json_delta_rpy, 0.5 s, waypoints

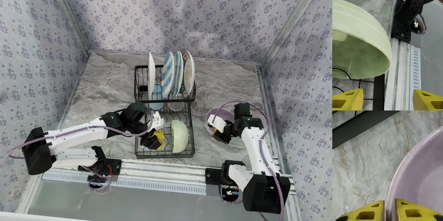R 178 -233 100, 20 43 -88, 92 -40 2, 7. L 94 12 164, -15 -82 -55, -90 -11 42, 41. Camera -195 -22 947, 49 3 -87, 9 -100 1

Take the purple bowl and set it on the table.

{"right": {"position": {"x": 0.9, "y": -0.5, "z": -31.5}, "rotation": {"roll": 0.2, "pitch": -0.4, "yaw": 0.1}, "grip": 0.00}, "left": {"position": {"x": -8.5, "y": -37.4, "z": -18.4}, "rotation": {"roll": -0.1, "pitch": -0.4, "yaw": 0.2}, "grip": 0.45}}
